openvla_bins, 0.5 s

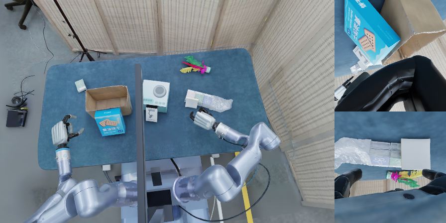R 193 12 1178, 15 -39 91, -98 -17 9, 84, tips 0 86 124, -7 159 132, -18 82 83, -34 84 72, -50 83 64. L -441 61 1041, 60 -38 70, -52 -85 -1, 56, tips 0 91 121, 17 141 142, 23 81 92, 35 84 69, 52 85 62. Camera 1230, -1 -35 -94

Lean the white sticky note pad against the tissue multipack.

144 137 113 128 128 128 234 128 128 128 128 128 128 128 128 128 128 128 128 128 128 128 128 128 128 128 128 128 152 128 128 128 128 128 128 128 128 128 128 128 128 128 128 128
